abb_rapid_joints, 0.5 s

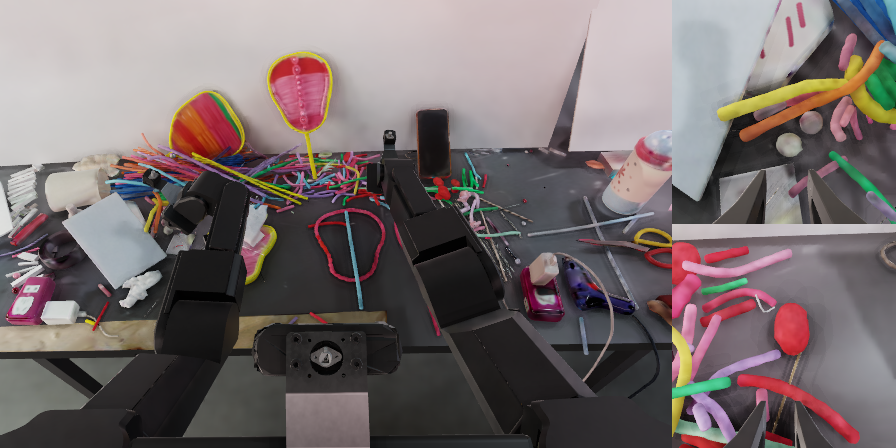R joints -59 -4 18 -23 -19 -8 40, 726 -115 20, 64 7 -77, 3 -100 -7, 16. L joints 48 -1 -4 46 -11 74 -61, 582 356 58, 22 66 -72, 95 -31 0, 24. Camera -21 -14 745, 65 2 -76, -1 -100 -3
T_ROB_R: MoveAbsJ [-58.8,-4.0,18.2,-22.6,-19.2,-8.1,40.2], vmax, fine, tool0;
T_ROB_R: g_MoveTo 16.3;
T_ROB_L: MoveAbsJ [47.8,-0.9,-4.3,46.3,-11.0,74.0,-61.2], vmax, fine, tool0;
T_ROB_L: g_MoveTo 23.8;

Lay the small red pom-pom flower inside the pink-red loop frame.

T_ROB_R: MoveAbsJ [-60.8,-4.6,20.4,-16.0,-21.5,-7.0,36.8], vmax, fine, tool0;
T_ROB_R: g_MoveTo 17.1;
T_ROB_L: g_MoveTo 25.1;
